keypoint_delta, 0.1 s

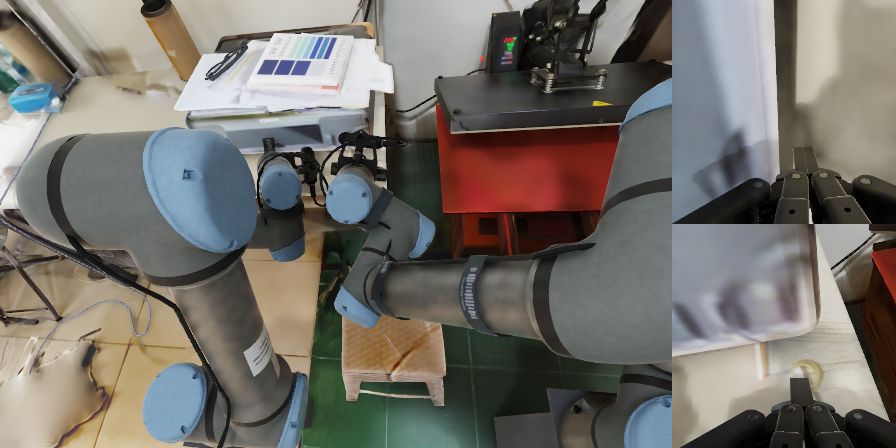R -45 703 544, 4 67 75, 98 14 -17, 1. L -281 717 604, -32 59 74, -2 77 -63, 1. Camera 936, -13 87 48, 99 15 0

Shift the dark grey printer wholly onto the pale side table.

R498505507509499500500496503 L501502499500505497500498503
